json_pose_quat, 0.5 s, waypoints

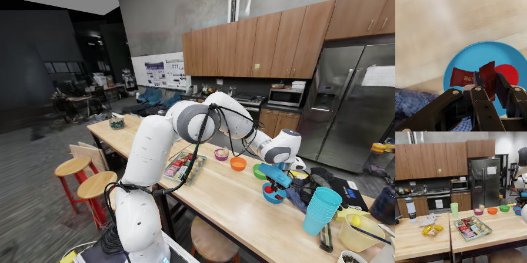R 509 -388 90, 2 1 -100, 43 90 2, 20. Camera -127 -335 701, 75 49 -44, 52 -85 -5
{"arm": {"position": [0.509, -0.388, 0.090], "rotation": [0.011, 0.221, 0.975, 0.006], "gripper": 0.020}}

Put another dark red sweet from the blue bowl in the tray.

{"arm": {"position": [0.485, -0.193, 0.111], "rotation": [-0.003, 0.133, 0.991, -0.002], "gripper": 0.000}}
